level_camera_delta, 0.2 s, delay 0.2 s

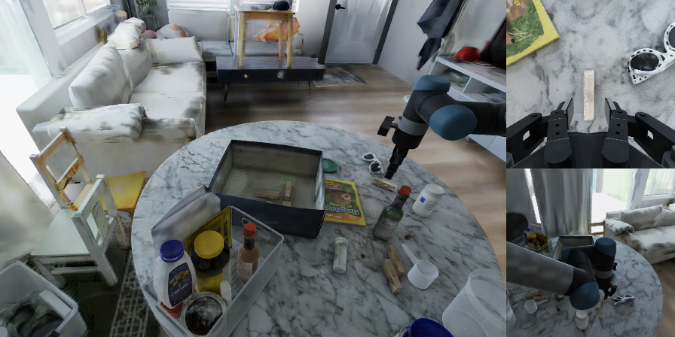R 473 511 661, 0 100 0, 56 0 83, 38. Camera 585, 3 62 78, 100 -4 0

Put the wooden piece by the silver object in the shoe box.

R500505500500500500501
